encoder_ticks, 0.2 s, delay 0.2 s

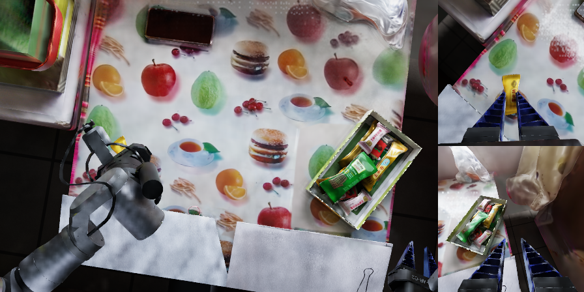R joints -20 -86 88 -143 40 77 33, 254 -339 144, 79 -16 -59, -21 -98 -1, 33. L joints -18 47 -28 -113 21 91 5, 354 327 75, 31 30 -90, 69 -72 0, 21. Camera 363 105 1084, 4 1 -100, 15 -99 0
1823,1070,3054,426,2499,2928,2424,33,1848,2588,1729,760,2286,3085,2104,21

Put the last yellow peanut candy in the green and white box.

1823,1071,3054,426,2499,2928,2424,33,1816,2571,1705,656,2282,3168,2097,9
